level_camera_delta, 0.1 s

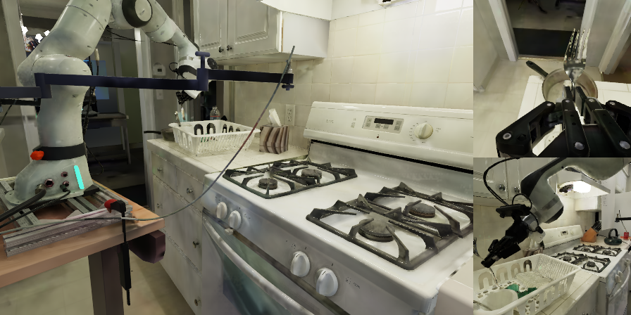R -301 90 1565, -56 53 63, 75 1 66, 7. Camera 323, 0 25 97, 100 -1 0

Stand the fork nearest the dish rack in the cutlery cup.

R501503499500500500493
